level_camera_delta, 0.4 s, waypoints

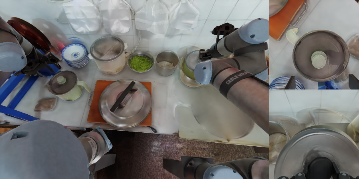R 375 534 474, 4 88 47, 100 0 -8, 42. L -451 507 377, -4 99 12, -81 4 -58, 88. Camera 766, -3 89 46, 100 3 0

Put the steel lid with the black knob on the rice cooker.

R500502501500500500459 L500500500
